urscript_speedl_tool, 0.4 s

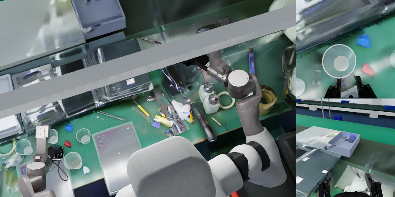R 128 1058 668, -67 26 70, 72 -1 70, 70. L -372 1315 358, 1 81 59, 100 0 -2, 31. Camera 1329, 0 92 40, 100 0 0

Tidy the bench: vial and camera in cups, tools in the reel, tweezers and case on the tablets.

speedl(in_tool([0.000, 0.000, 0.000, 0.00, 0.00, 0.00]), a=5) # right
rq_move(0) # right
speedl(in_tool([0.006, -0.039, -0.091, -0.18, 0.23, 0.11]), a=5) # left
rq_move(181) # left
